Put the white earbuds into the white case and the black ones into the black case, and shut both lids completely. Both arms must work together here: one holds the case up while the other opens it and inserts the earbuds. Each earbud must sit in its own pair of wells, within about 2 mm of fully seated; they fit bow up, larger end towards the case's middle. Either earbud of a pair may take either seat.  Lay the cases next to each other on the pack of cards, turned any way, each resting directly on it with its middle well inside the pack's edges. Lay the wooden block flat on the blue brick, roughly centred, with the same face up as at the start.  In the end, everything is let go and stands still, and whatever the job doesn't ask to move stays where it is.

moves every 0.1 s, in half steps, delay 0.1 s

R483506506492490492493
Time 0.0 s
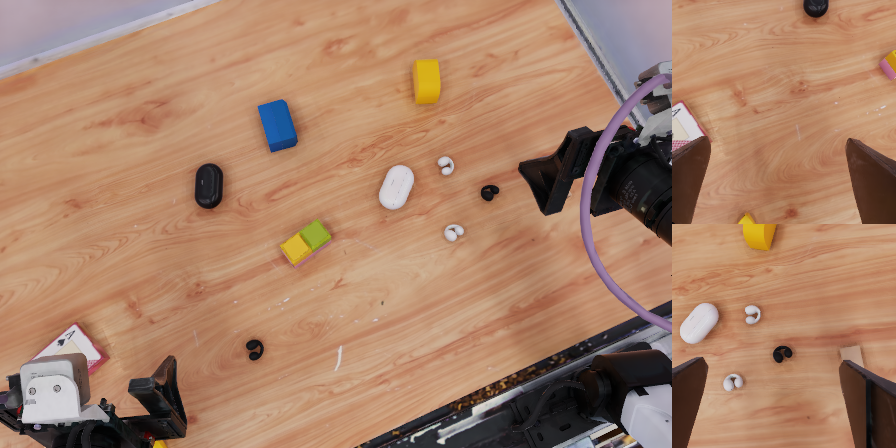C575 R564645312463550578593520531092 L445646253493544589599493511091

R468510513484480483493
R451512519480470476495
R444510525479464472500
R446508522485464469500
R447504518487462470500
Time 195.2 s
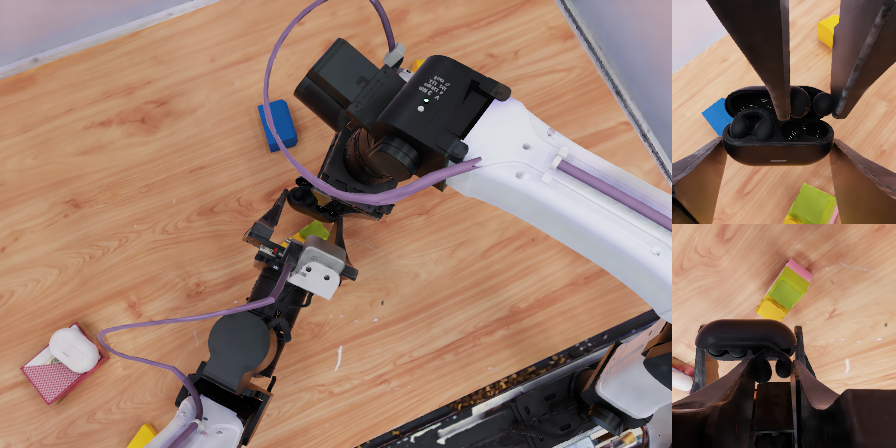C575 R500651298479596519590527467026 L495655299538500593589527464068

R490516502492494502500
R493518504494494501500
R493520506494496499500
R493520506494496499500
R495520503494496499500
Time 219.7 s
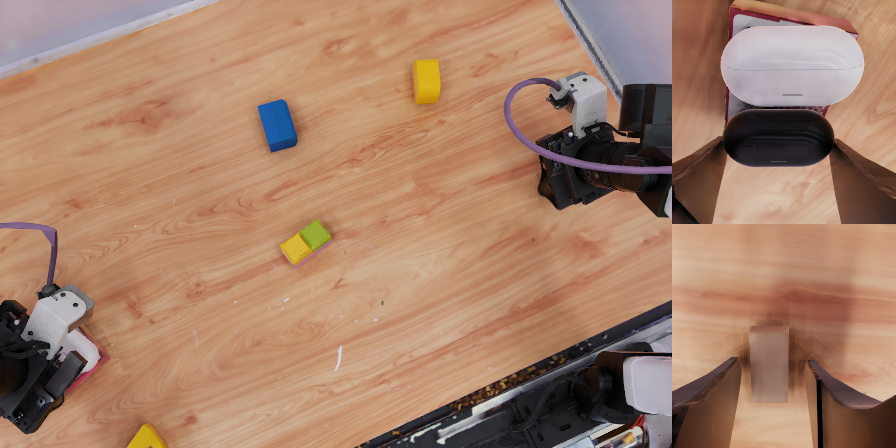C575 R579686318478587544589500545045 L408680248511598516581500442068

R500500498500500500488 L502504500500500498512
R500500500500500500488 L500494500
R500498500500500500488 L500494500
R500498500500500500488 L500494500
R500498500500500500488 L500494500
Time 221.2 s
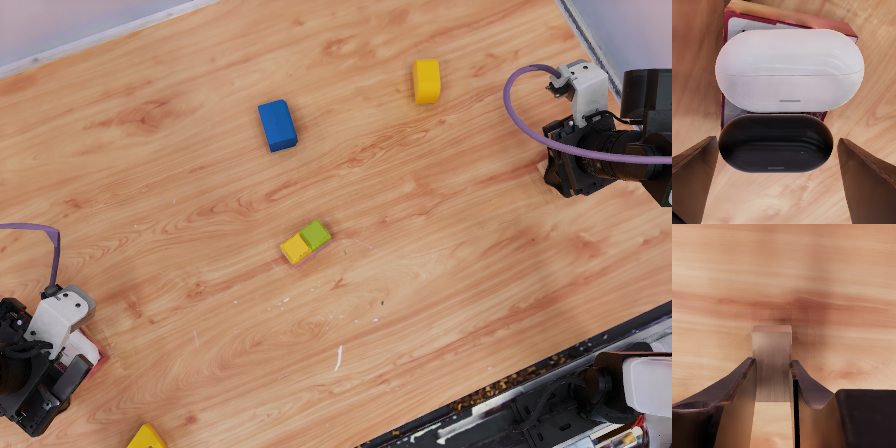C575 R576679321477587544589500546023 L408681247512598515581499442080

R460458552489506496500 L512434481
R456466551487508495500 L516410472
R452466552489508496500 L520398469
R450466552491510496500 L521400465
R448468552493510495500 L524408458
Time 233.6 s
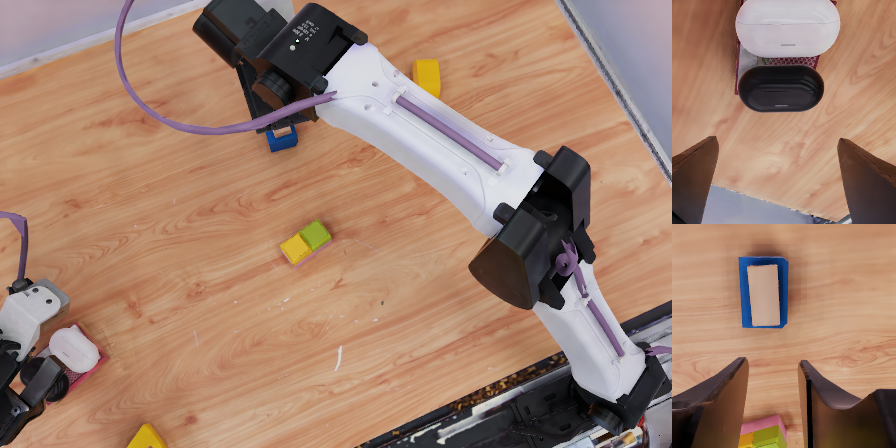C575 R483662332486588546595499531036 L408667247512598515581499441080

R500506500
R500506500
R500506500
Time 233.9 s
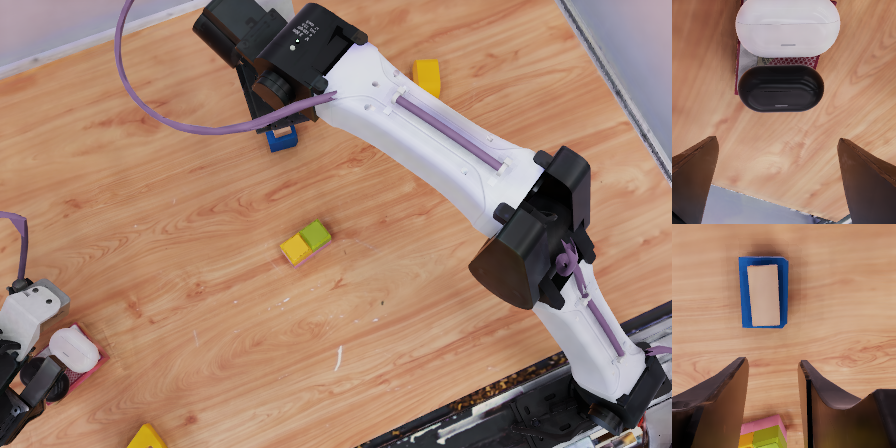C575 R483662332486588546595499531036 L408667247512598515581499441080

R500506500
R500506500
R500506500
R500506500
R500506500
done
